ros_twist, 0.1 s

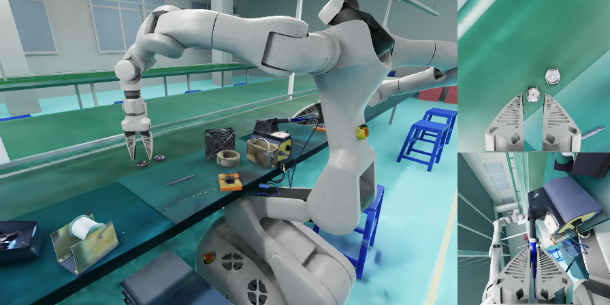R 162 -122 189, 46 87 -19, -32 -4 -95, 14. L 594 321 40, 0 0 -100, -69 -72 0, 56. Camera -287 745 462, 62 -67 -40, -73 -69 1

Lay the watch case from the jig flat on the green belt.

right_twist: {linear: {x: 0.000, y: 0.000, z: 0.000}, angular: {x: 0.00, y: 0.00, z: 0.00}}
right_gripper: {position: 0.000}
left_twist: {linear: {x: -0.004, y: -0.003, z: 0.015}, angular: {x: 0.00, y: 0.00, z: 0.00}}
left_gripper: {position: 0.057}
